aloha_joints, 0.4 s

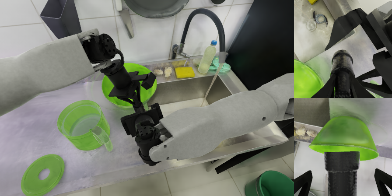R joints -69 -35 96 131 77 7 95, 458 7 191, 80 -1 -60, -12 98 -18, 88. L joints 85 45 -88 -110 26 30 73, 471 17 247, -22 -38 -90, -86 51 0, 19. Torso joints -246. Base. Head -12 52. Camera 172 47 652, 60 -13 -79, -20 -98 1
[1.478, 0.793, -1.532, -1.914, 0.451, 0.522, 1.282, 0.21, -1.205, -0.607, 1.669, 2.282, 1.348, 0.122, 1.665, 0.98, -0.246, 0.000, 0.000, 0.000, -0.210, 0.907]

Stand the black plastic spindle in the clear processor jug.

[1.490, 0.819, -1.539, -1.923, 0.441, 0.525, 1.300, 0.14, -1.093, -0.649, 1.665, 2.269, 1.436, 0.135, 1.616, 0.99, -0.246, 0.000, 0.000, 0.000, -0.212, 0.907]
